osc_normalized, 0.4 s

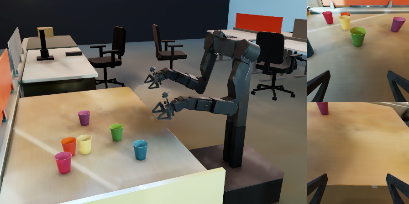R 616 -266 155, 86 -7 -50, 1 -99 15, 99. L 721 237 128, 94 -2 -35, -2 -100 0, 99. Base. Camera 1246 1741 787, -30 -89 -34, -95 32 0

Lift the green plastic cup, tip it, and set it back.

[0.000, 0.000, 0.000, 0.000, 0.000, 0.000, -0.98, 0.000, 0.000, 0.000, 0.000, 0.000, 0.000, -0.98, 0.124, 0.000, 0.000]
